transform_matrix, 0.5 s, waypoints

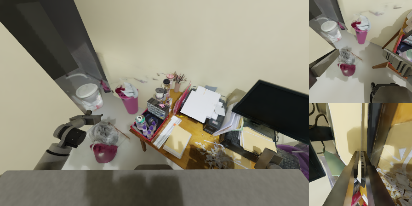R 276 -697 153, 65 -33 -68, -60 32 -73, 5. L 506 422 266, 74 1 -67, 1 -100 0, 78. Base. Camera 83 1 916, 64 -1 -77, -1 -100 1
right matrix: -0.460 -0.604 0.651 0.276 -0.888 0.320 -0.331 -0.697 -0.008 -0.730 -0.683 0.153; gripper: 0.005
left matrix: 0.674 0.007 0.739 0.506 0.004 -1.000 0.006 0.422 0.739 -0.001 -0.674 0.266; gripper: 0.078
base: 0.000 0.000 0.000

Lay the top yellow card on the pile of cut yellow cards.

right matrix: -0.461 -0.605 0.649 0.267 -0.887 0.323 -0.329 -0.695 -0.010 -0.728 -0.686 0.154; gripper: 0.016
left matrix: 0.671 0.003 0.741 0.506 0.004 -1.000 0.000 0.422 0.741 0.003 -0.671 0.266
